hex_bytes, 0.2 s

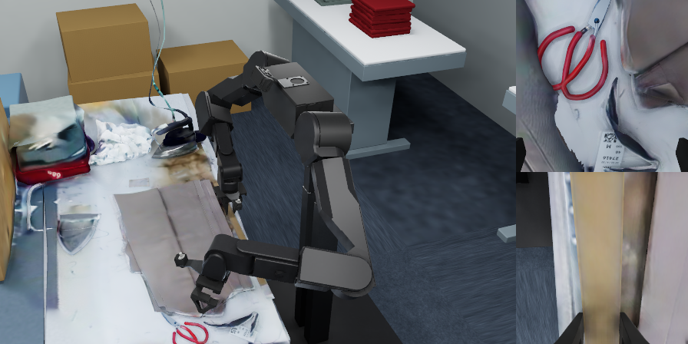R -97 1207 1527, -3 100 -1, -95 -3 -31, 23. L -129 1082 1016, -23 97 7, 26 0 97, 99. Base. Camera 1219, 0 56 83, 100 0 0

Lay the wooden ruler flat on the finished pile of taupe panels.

8037F17F580A8127FEDD980080080080080080001B800800800
